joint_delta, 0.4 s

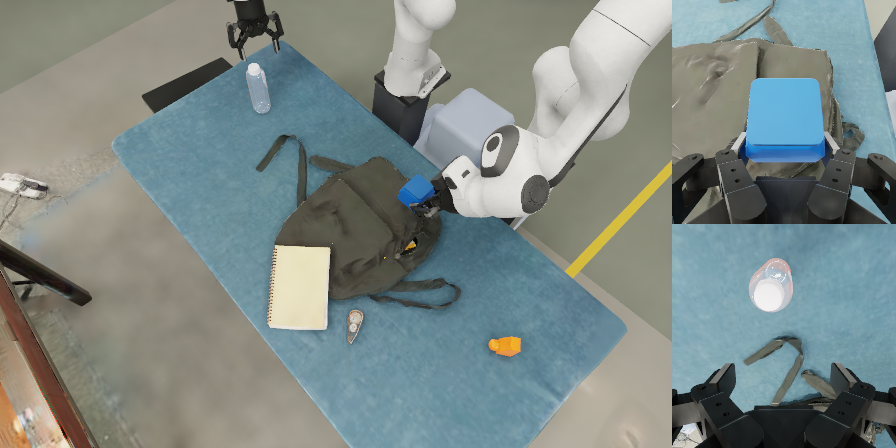R joints -21 -10 -10 -137 17 124 23, 425 -437 252, 11 25 -96, -95 31 -3, 85. L joints -18 -13 21 -157 -49 133 83, 378 158 169, 3 -61 -79, -100 -5 0, 60. Camera 907 426 1093, -30 -35 -89, -75 66 0

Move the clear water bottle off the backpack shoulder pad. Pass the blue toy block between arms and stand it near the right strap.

R528428531438510484541501 L500500500500500500500460
